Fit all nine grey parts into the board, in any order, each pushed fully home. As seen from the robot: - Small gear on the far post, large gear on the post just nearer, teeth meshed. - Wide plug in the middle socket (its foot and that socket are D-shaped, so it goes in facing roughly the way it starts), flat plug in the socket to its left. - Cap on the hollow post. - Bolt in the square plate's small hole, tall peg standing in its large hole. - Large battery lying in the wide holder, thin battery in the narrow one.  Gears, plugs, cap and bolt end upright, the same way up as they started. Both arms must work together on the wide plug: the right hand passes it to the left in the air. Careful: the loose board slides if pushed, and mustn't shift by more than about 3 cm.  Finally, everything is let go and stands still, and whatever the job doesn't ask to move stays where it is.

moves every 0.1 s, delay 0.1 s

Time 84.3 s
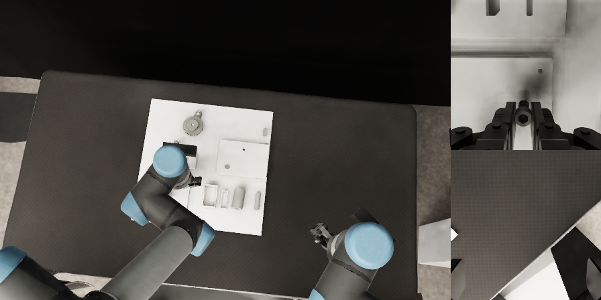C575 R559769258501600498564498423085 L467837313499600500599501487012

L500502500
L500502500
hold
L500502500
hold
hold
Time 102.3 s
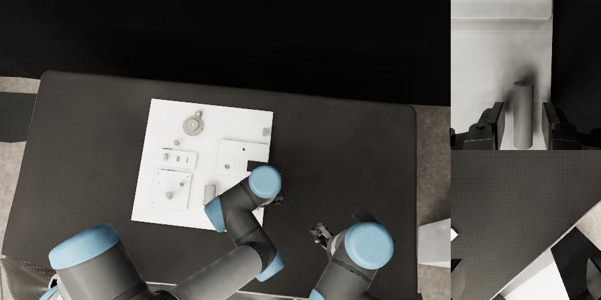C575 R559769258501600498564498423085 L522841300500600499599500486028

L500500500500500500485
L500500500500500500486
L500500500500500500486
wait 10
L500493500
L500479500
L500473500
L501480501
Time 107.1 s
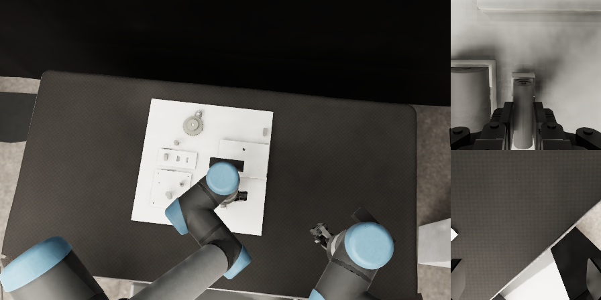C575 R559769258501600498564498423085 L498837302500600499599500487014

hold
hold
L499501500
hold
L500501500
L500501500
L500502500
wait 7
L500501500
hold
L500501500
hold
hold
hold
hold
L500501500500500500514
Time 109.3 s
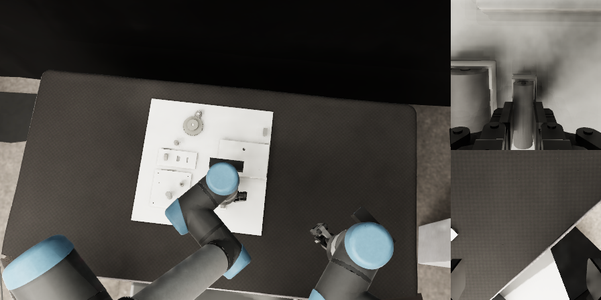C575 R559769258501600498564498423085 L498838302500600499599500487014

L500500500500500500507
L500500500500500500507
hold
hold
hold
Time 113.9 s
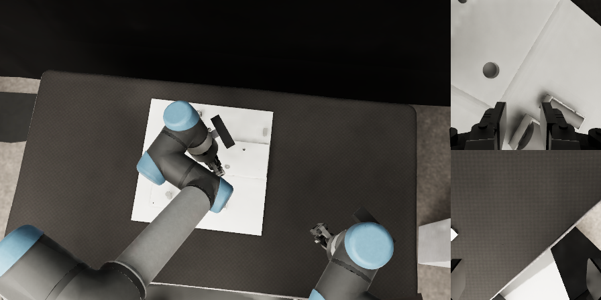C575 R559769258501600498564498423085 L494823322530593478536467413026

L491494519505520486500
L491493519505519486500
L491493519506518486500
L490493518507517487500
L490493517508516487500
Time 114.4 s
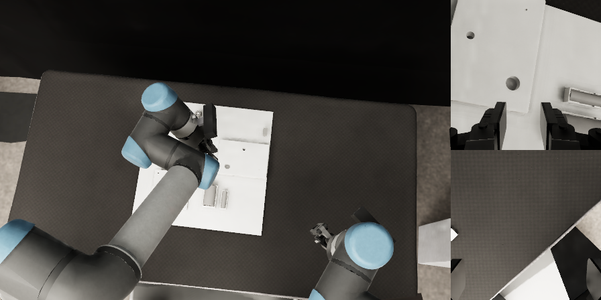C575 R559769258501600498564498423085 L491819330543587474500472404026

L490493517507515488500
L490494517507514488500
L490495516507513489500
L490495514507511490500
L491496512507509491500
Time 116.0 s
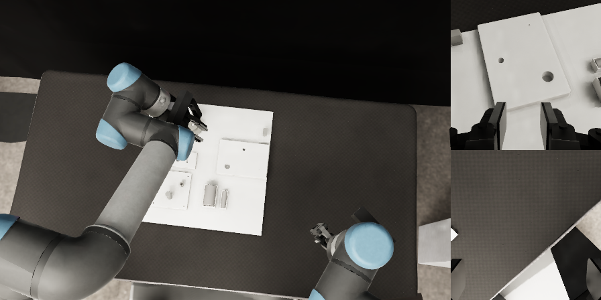C575 R559769258501600498564498423085 L483812343559577475461500408026

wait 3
R501501502
R502502507501499499500
R504505514502498499500
R506507522503496498500
R508511529504495498500
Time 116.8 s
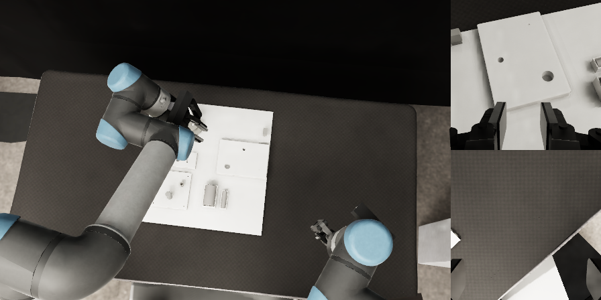C575 R560770262502600500565499424085 L483812343559576475461500408026

R509514536505494497500
R509517542506493496500
R508520547506492495500
R506523551507491495500
R504526554508491495500
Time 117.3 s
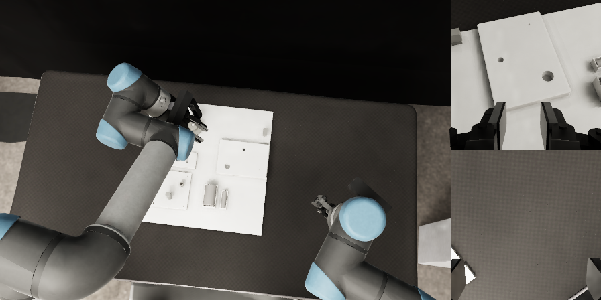C575 R564775278507599508572501430085 L483812343559576475461500408026

R501529556508491495500
R497531557509490495500
R494533556509489495500
R490535555510489495500
R486537554510489494500
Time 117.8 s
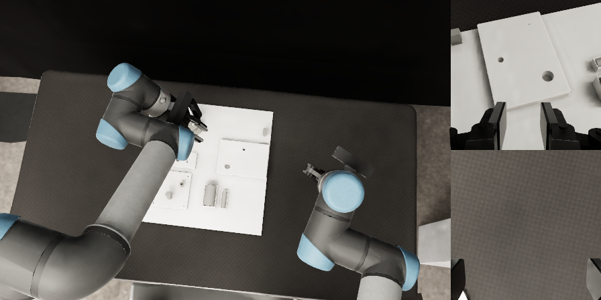C575 R565788303513596524582503442085 L483812343559576475461500408026

R481538551510489494500
R478539547510489494500
R475539542510489495500
R472539537510489495500
R470538533510489495500
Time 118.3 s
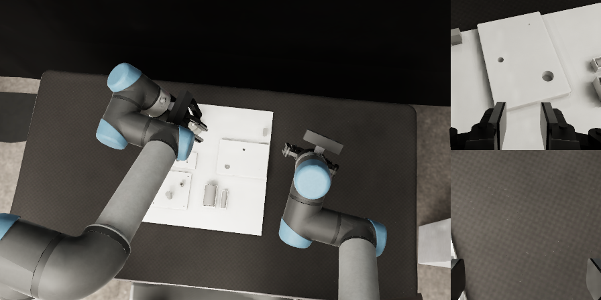C575 R555806328516589544591504459085 L483812343559576475461500408026

R469537528509490496500
R469535522509491496500
R468533517508491496500
R469531513508492496500
R471528509508492497500
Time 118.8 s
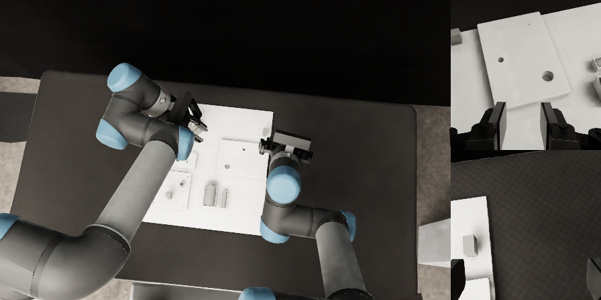C575 R542821340514580559597502474085 L483812343559576475461500408026

R474525506507493497500
R476522503506494498500
R479519501505495498500
R483515500504496499500
R488511499503497499500
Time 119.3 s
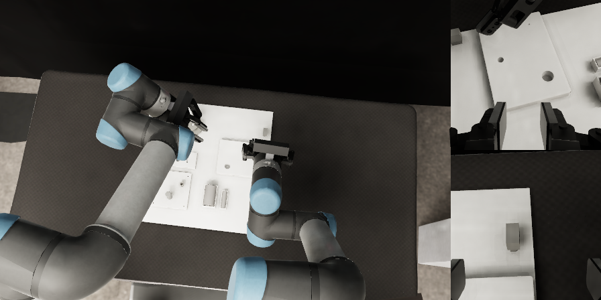C575 R531830343511573568599501483085 L483812343559576475461500408026

R493507499
R496504499
R498502500
hold
hold
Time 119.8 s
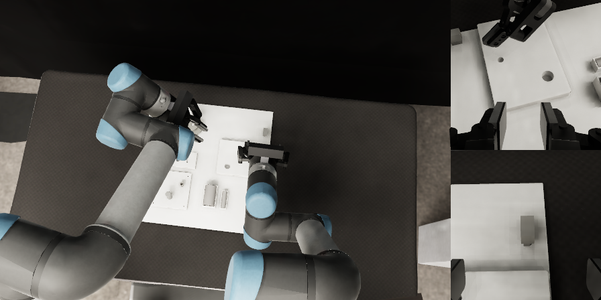C575 R528833343510571570599501486085 L483812343559576475461500408026

hold
R501507508
R504519522500499499500
R506524527
R504516518
R502505506
hold
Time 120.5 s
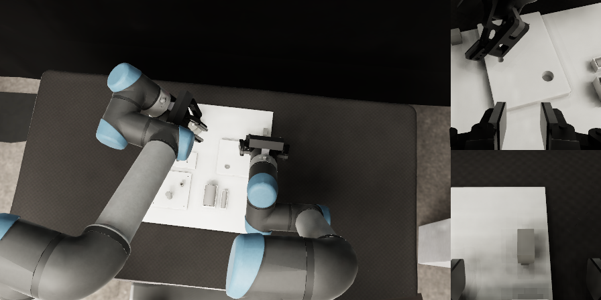C575 R529840350510571570599500487085 L483812343559576475461500408026

hold
hold
R500499500500500500460
R500499500500500500460
R500500500500500500460
R500500500500500500460
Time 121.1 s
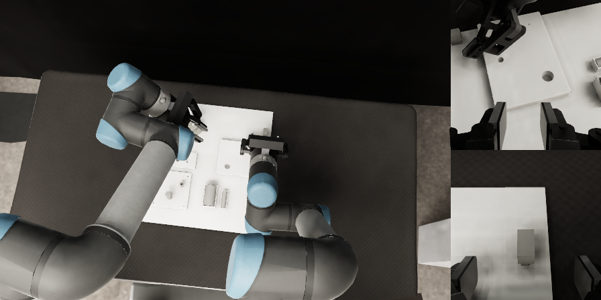C575 R530840350510571570599500487061 L483812343559576475461500408026

R500500500500500500460
R500499500500500500460
R500499500500500500472
R500499500500500500487
R500500500500500500489
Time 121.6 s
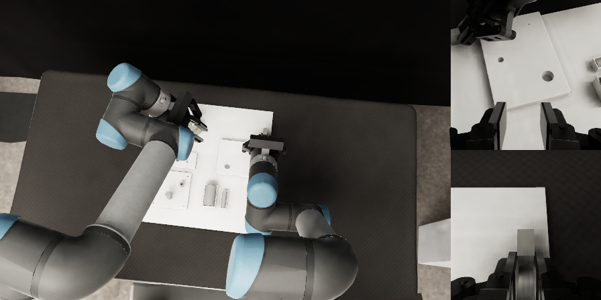C575 R530840350510571570599500487011 L483812343559576475461500408026

R500500500500500500489
R500500500500500500489
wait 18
R500489500
R500470500
R500462500
R500475500
R500493499
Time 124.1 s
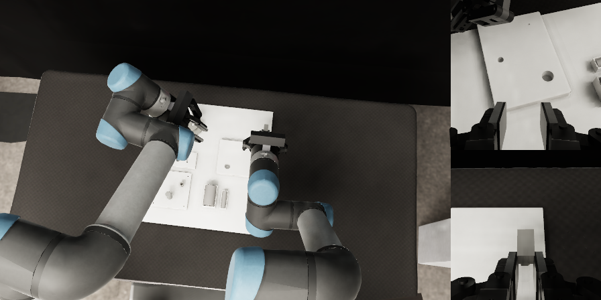C575 R530831350510571570599500487011 L483812343559576475461500408026

hold
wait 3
R499501500500498500490
R495502500498495499490
R490505500496490498490
R485507499493484497490
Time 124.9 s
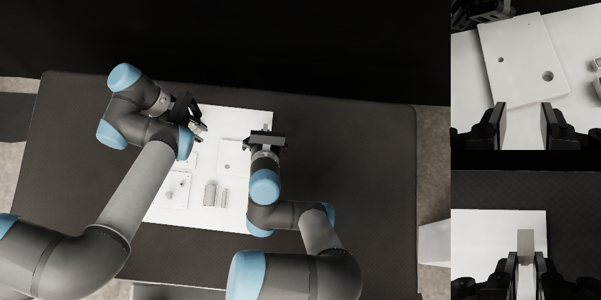C575 R529830350508571570599499489011 L483812343559576475461500408026

R481506499493479497490
R477505498492475497490
R474504496493472498490
R471501494493469498490
R470498492495468500490
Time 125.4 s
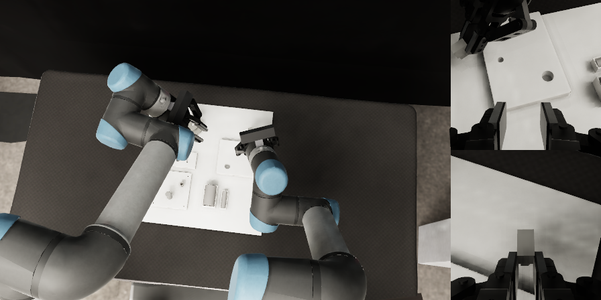C575 R519834348487580559596496527011 L483812343559576475461500408026

R469494491497467501490
R470491490499467503490
R471487490501468504490
R473484490502471505490
R475482490504474506490
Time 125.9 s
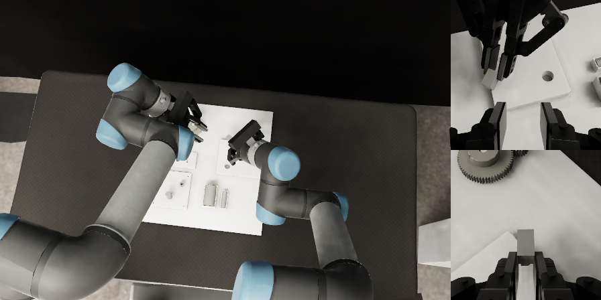C575 R505831343458581541570501571011 L483812343559576475461500408026

R478481491505477507490
R482481492505480507490
R486482495505484506490
R490485497504489505490
R494490499503494503490
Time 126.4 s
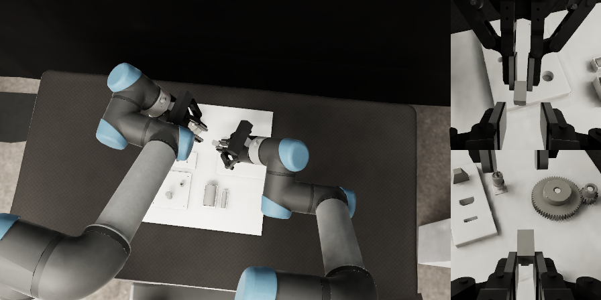C575 R496825339439574529544501590011 L483812343559576475461500408026

R498494500502497501490
R500497501
R500498501
R499498501
R500498501
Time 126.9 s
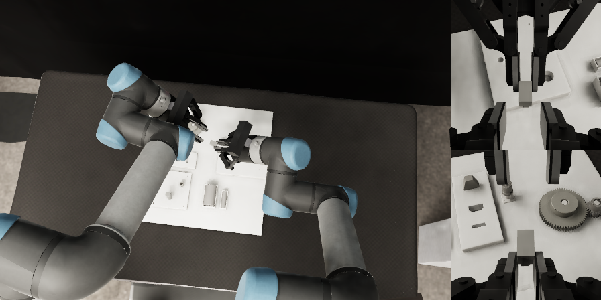C575 R495823339436572528539500592011 L483812343559576475461500408026

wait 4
L506509497
L519525492
L524531489
L517520493
L506506497
L502501499
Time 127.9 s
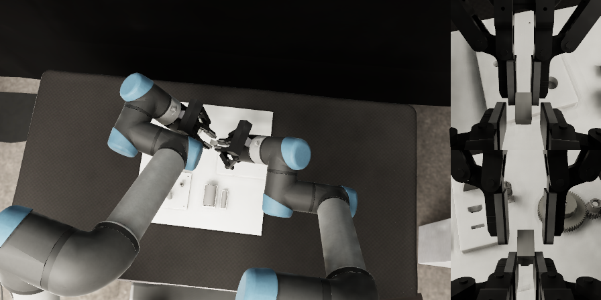C575 R495822339436571528539499592011 L489820340559577475461500408026

hold
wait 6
L500500500499499500474
L500500500499499500474
L500500500500500500475
L499500500500500500488
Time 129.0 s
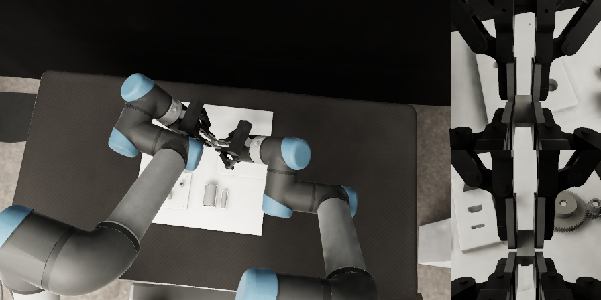C575 R495822339436571528539499592011 L490821340560576475462500408012

L500500500500500500488
L500500500500500500488
hold
hold
hold
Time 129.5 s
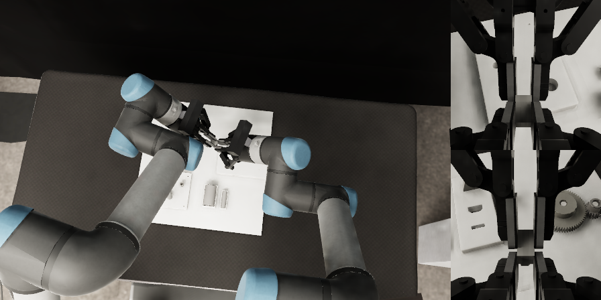C575 R495822339436571528539499592011 L490821340560576475461500408012

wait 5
R499500500500500500517
R499500500500500500517
R500500500500500500517
R500500500500500500508
hold
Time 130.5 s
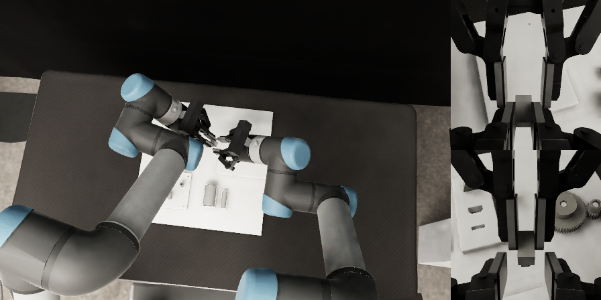C575 R495822339436571528539499592028 L490821340560576475461500408012

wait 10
R507495498
R524483493
R543469486
R553461479
R549463476
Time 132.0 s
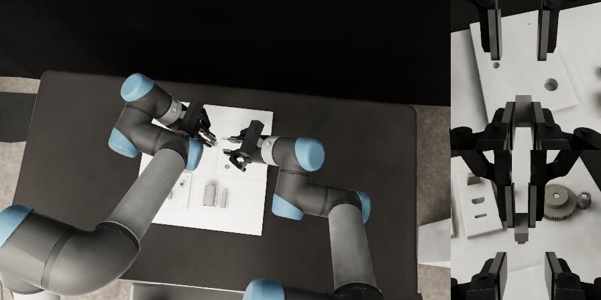C575 R505815336436572528539499592028 L490821340560576475461500408012

R534474480
R515488489
R503498496
R499501499
R499502499
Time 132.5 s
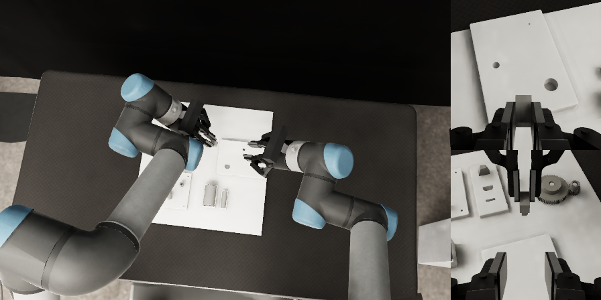C575 R516806330436571528539499592028 L490821340560576475461500408012

R499502499
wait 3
L499501500
L498503501501503501490
L496506501502507503490
L494509502503511504490
L492512502504514504490
L491514502504517504490
L489514501504521505490
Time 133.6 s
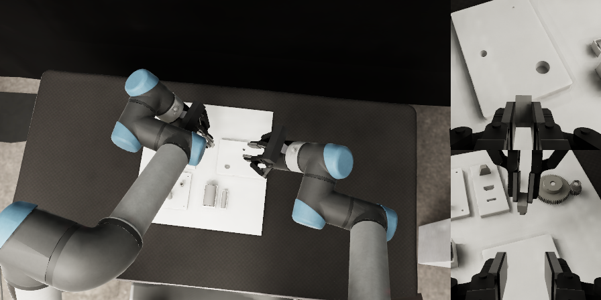C575 R516807330436571528539499592028 L487824340553579470451501413012

L487513500504523505490
L485512499503526505490
L483511498502528504490
L482509497501529503490
L481507497499530502490
